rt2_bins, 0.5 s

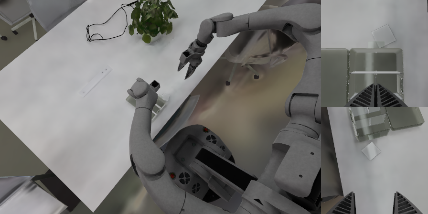R 511 -274 176, 8 30 -95, 97 -25 0, 60. L 554 -24 106, 0 -18 -98, -100 -1 0, 1. Camera 308 199 1093, 18 -23 -96, -78 -63 0

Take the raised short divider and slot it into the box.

0 128 128 128 128 128 128 125 128 125 126 128 128 128 255
